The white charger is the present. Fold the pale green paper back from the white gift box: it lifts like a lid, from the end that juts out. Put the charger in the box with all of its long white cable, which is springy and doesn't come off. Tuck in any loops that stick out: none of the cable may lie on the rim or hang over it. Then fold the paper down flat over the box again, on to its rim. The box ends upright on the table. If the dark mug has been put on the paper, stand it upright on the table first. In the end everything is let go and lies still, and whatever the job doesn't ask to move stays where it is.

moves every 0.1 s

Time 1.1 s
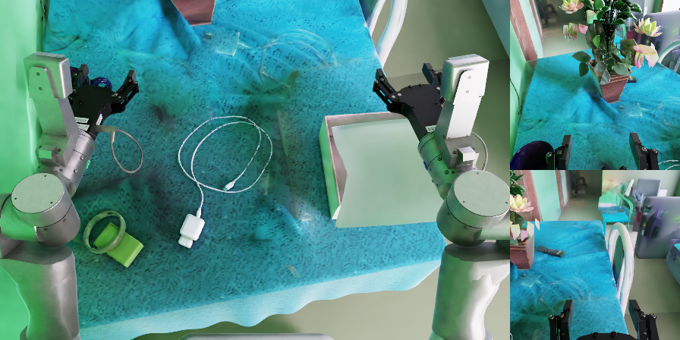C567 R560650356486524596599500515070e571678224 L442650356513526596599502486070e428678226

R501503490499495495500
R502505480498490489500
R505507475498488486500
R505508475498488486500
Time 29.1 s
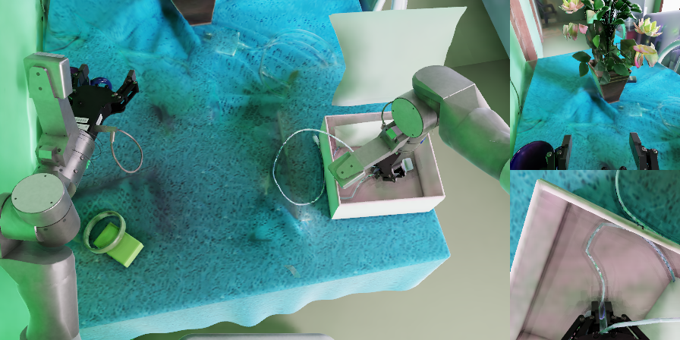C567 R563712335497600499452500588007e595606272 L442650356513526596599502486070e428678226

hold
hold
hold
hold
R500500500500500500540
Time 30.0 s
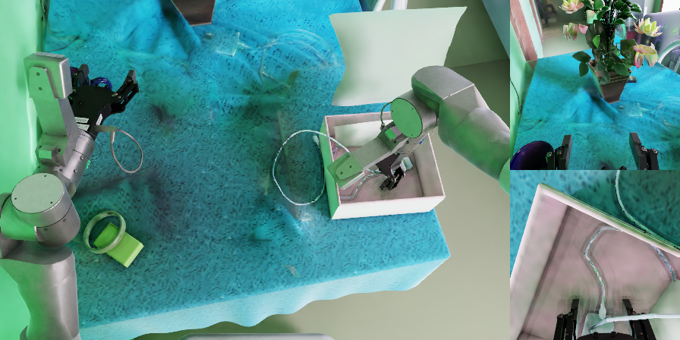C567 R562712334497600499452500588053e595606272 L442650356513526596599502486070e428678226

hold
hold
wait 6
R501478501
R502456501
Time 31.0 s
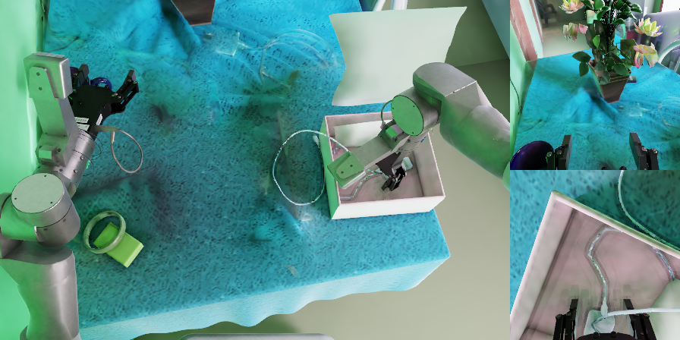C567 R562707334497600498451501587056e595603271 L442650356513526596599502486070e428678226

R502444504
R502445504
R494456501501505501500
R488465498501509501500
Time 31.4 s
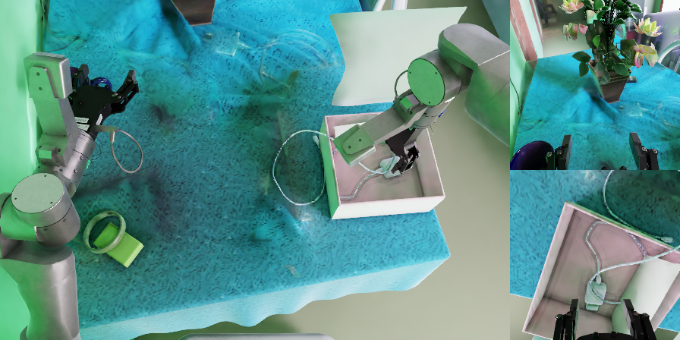C567 R561688334497600499456500590056e598594268 L442650356513526596599502486070e428678226

R478479493500511501491
R472488491500514501491
R467495489500515501486e491489503
R465498488500516501491e489489504
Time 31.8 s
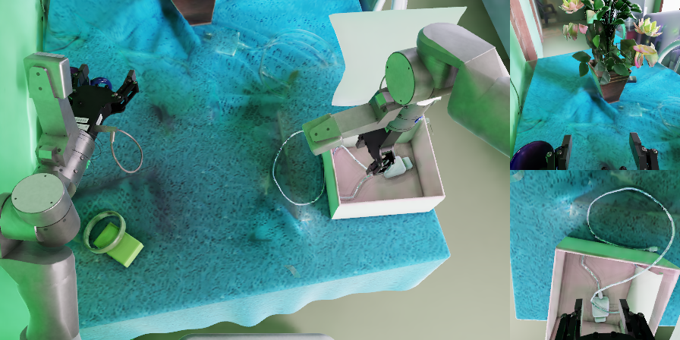C567 R549684330494600499477499597043e597591268 L442650356513526596599502486070e428678226

R481499492500509499495
R480500492500509500491
R472500491500515501492
R478500491499509501495
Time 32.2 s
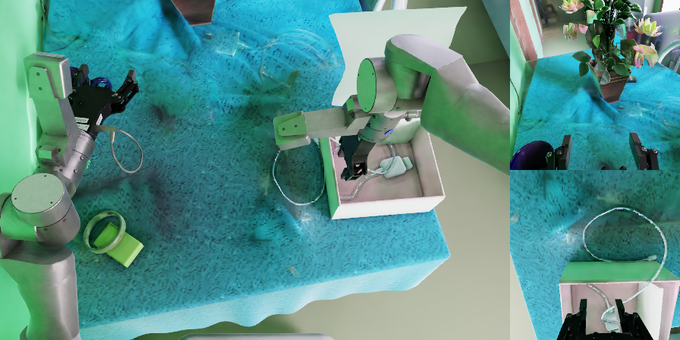C567 R539683326494600500494499600034e594590269 L442650356513526596599502486070e428678226

R478501491499509501491
R472502490500515501492
R478502491500508500495
R482509492499506500494
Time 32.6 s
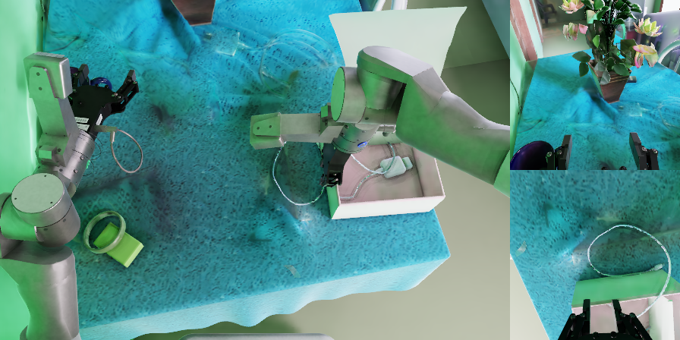C567 R531684323494600501507499600026e592591271 L442650356513526596599502486070e428678226

R479515493499511501494
R480527491499507501495
R487533492499503501500
R493530493
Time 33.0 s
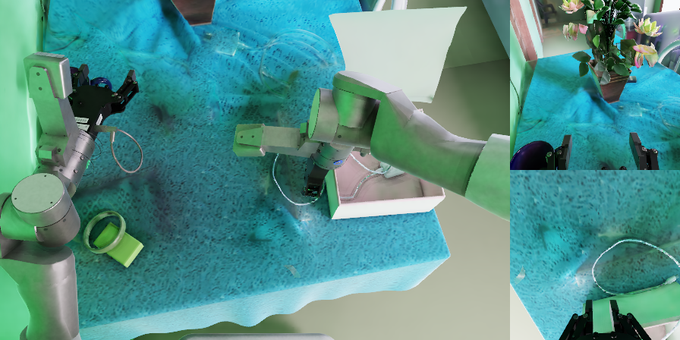C567 R524694321493600502518499598020e589599274 L442650356513526596599502486070e428678226

R496525495e494510504
R498521498e494506504
R501518498
R501514499
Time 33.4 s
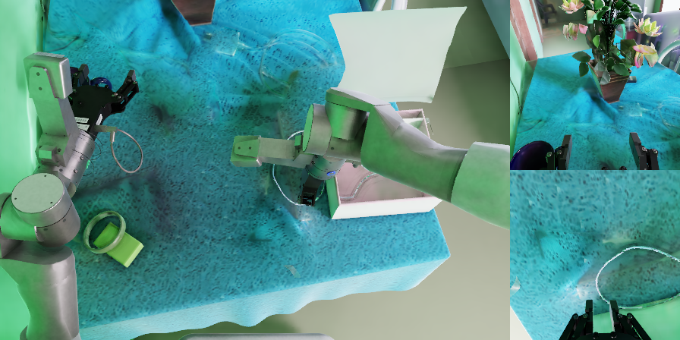C567 R523702320492600502518500598020e587603275 L442650356513526596599502486070e428678226

R500512498
R500510499
R500509499
R500509500
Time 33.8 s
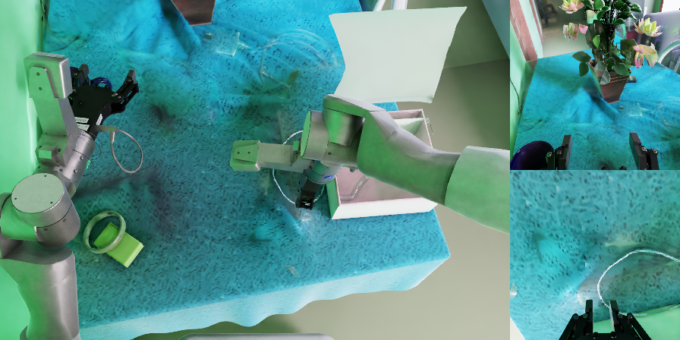C567 R523705320492600501518500598020e586605276 L442650356513526596599502486070e428678226

R501509500e495499502
R501508499e495497502
R502504501
R502501501
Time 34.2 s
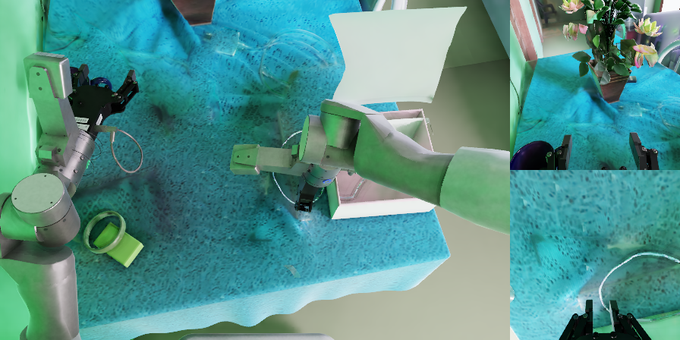C567 R523708319492600501518500598020e585604276 L442650356513526596599502486070e428678226

hold
hold
R500488512503493500500
R498477523507486500500
R498470531509484500500
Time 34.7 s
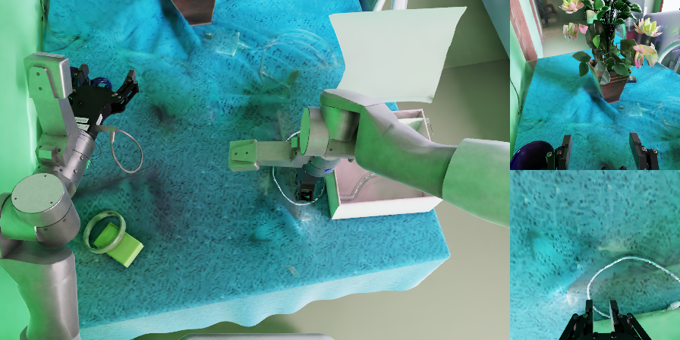C567 R521702325491599506504495600020e584600276 L442650356513526596599502486070e428678226

R498471530508483500500
R500476533508484499505
R500481532508486499505
R501487523505491500500
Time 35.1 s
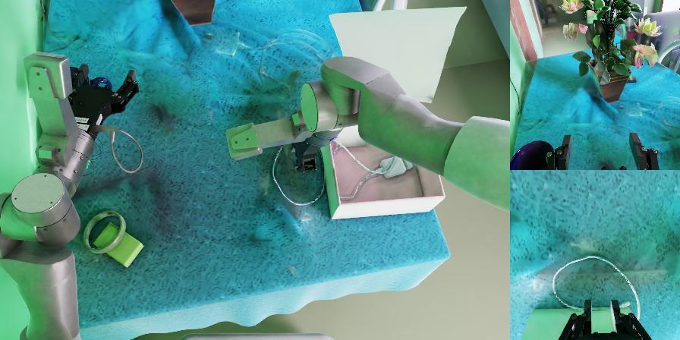C567 R520694336489598513484485597024e581594276 L442650356513526596599502486070e428678226

R502494520503494500500
R503499520503494500500
R502501517503495500500
R502502513502497499500
